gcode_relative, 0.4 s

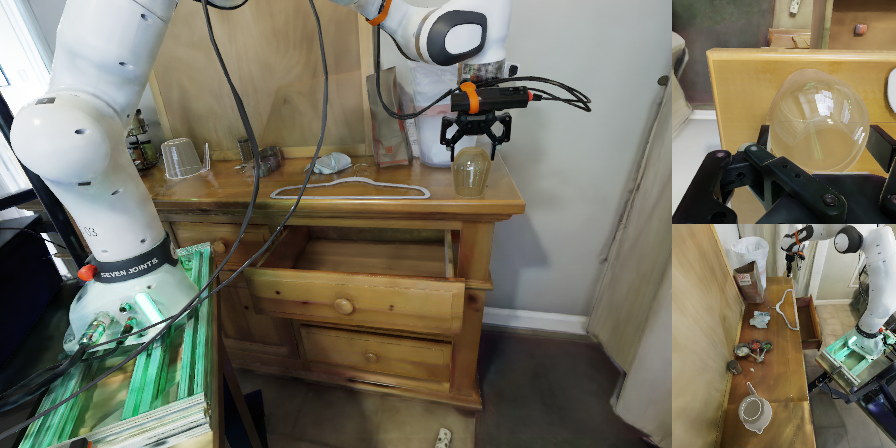R 730 40 85, 6 10 -99, -84 55 1, 83. Camera 208 -583 347, 24 85 -46, 94 -32 -11

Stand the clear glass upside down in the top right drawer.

G91 G1 X-3.6 Y-1.3 Z18.1 A0.4 B-0.3 C0.0 S42.2
